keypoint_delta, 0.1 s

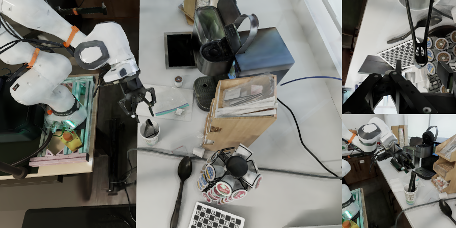R -93 739 358, 33 68 -66, 89 0 45, 55. Camera 1002, 0 89 45, 100 0 0

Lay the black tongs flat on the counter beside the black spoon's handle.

R514517487494504501502504505
